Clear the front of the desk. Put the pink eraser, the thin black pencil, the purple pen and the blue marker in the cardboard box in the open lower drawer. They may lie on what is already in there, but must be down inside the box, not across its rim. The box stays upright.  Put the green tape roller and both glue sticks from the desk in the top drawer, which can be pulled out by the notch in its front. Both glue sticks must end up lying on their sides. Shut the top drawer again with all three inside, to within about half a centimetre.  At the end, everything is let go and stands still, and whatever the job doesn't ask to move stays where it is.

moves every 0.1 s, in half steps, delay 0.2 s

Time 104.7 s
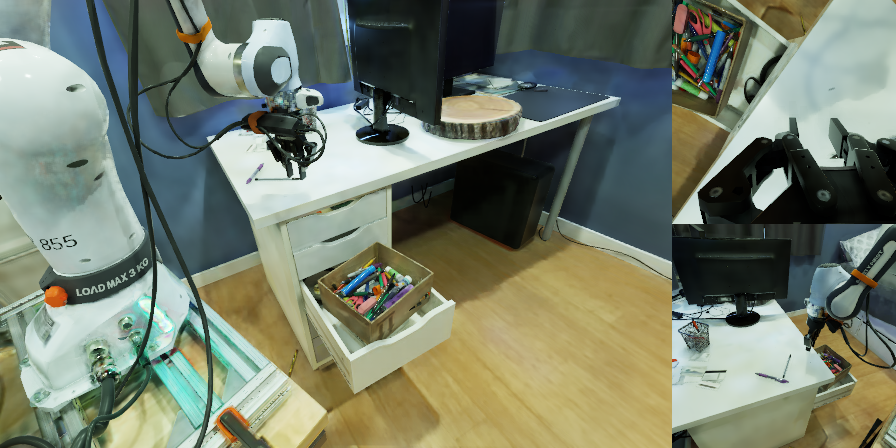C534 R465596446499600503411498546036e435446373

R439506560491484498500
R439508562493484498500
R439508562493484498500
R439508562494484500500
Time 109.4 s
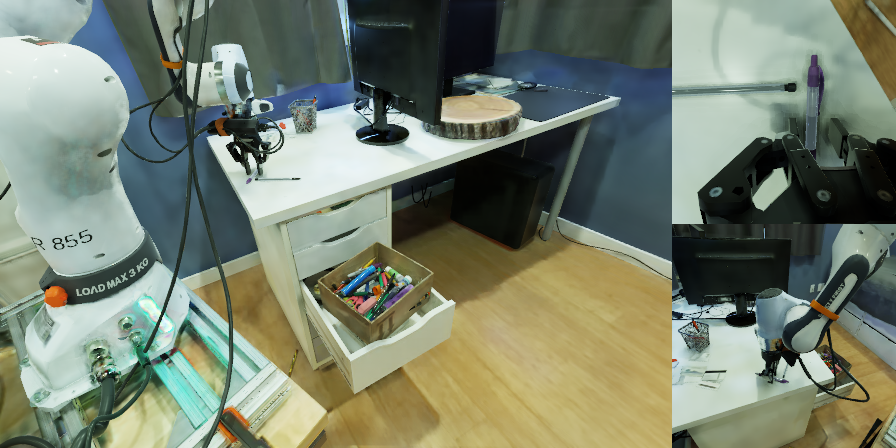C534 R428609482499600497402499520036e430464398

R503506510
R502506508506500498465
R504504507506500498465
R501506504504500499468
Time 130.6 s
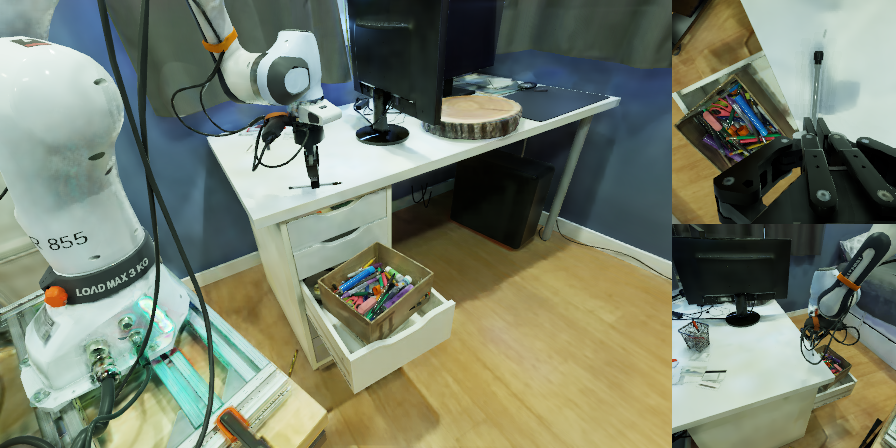C534 R479603439500600499495501600008e436450379

R551504420504478499493
R550514422504478499493
R545528428504478501493
R542544433502476501493
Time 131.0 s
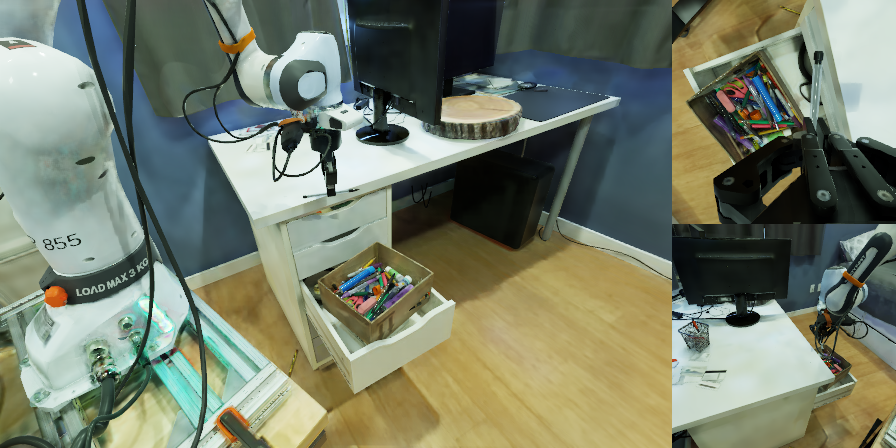C534 R489604429500600499486501599008e441449376

R539562442502478501493
R533574450502478501493
R526586461502478501493
R525590472502480501493
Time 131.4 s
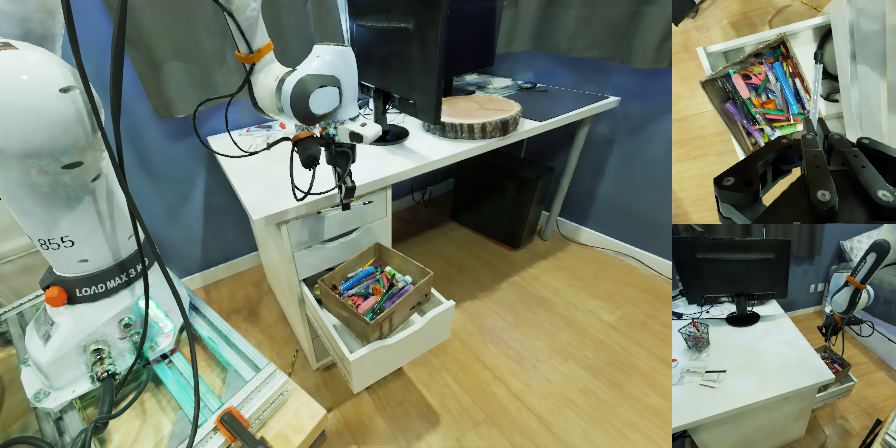C534 R497609418500600499476501597008e447452375

R525594480502480501493
R526596484504480501493
R526598484504480501493
R528598483504480501493
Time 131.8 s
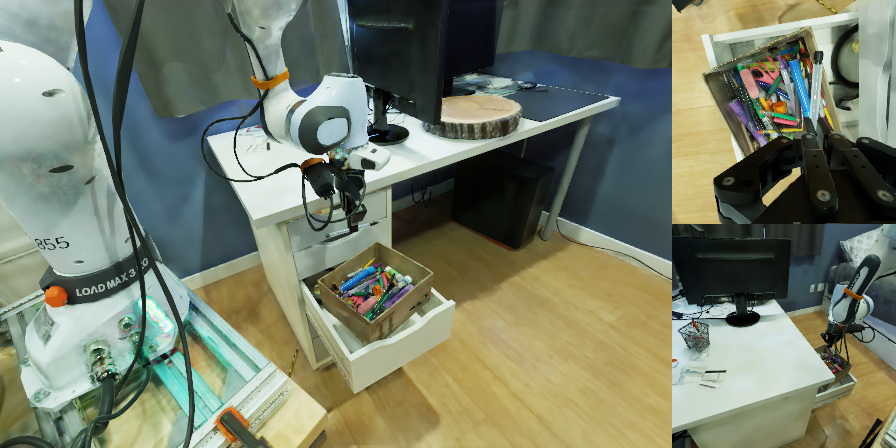C534 R500622413500600499468501595008e456460378

R528598483502480501493
R529598485504482501493
R524598491504482499493
R521596494504484499493
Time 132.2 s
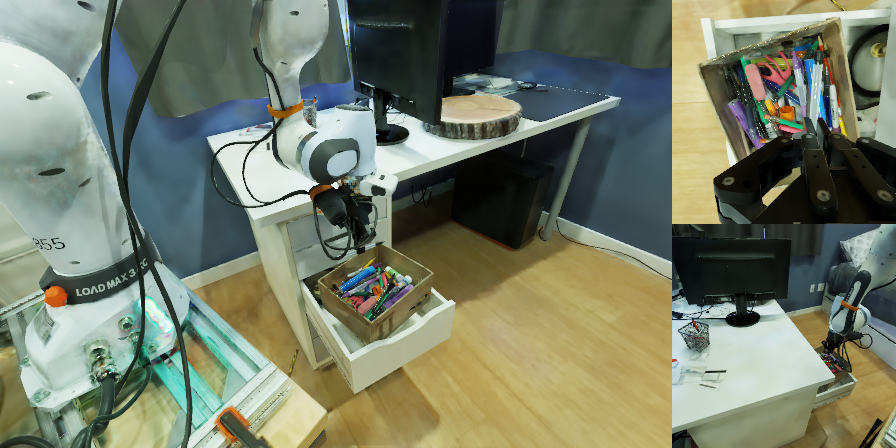C534 R504636409499600498460501592008e465471381

R515572500504488499493
R512564505504492501493
R512554505504494501493
R512548507504496499493
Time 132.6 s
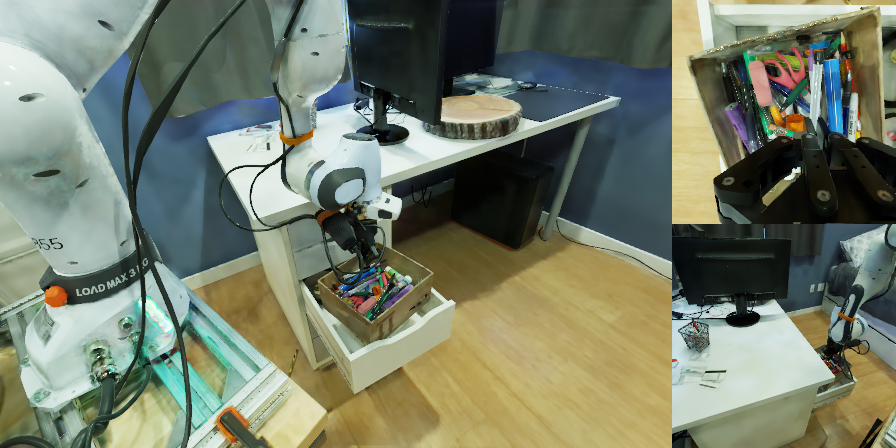C534 R506649406499600498455501589008e471482383

R510542505
R508536506
R506530505
R506524505
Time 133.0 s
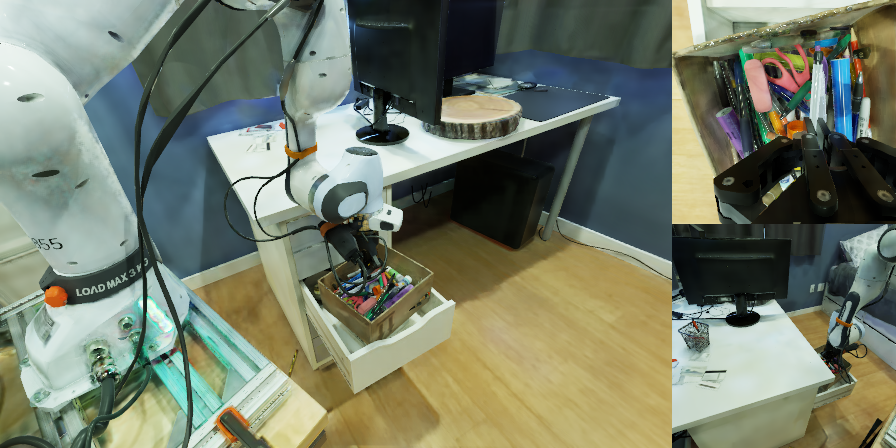C534 R506656406499600498454501589008e474489385

R506520505
R506518506
R506518506
R506512505
